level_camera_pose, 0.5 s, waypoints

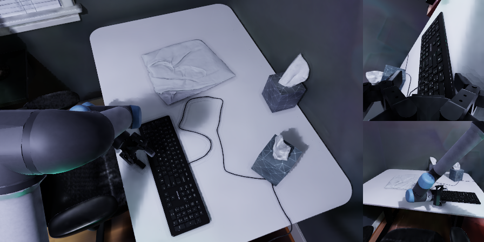R -122 901 386, 79 31 -53, -45 88 -14, 85. Camera 961, 0 85 52, 100 0 0
R469725347579531447455588486085

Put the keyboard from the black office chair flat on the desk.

R460708343579531447455588486085
